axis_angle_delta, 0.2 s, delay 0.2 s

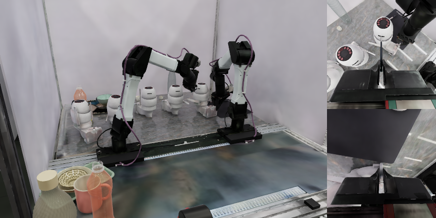R 252 -334 50, 0 -16 -99, -96 -26 4, 10. L 248 -164 188, 62 -60 -51, -69 -72 0, 7. Camera -951 423 584, 88 -30 -37, -32 -95 0

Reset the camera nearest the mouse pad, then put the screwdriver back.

right gripper: 0.0
left position: 0.0 -0.1 -0.5; rotation: 0.95 0.30 -0.05 0.8; gripper: 0.0
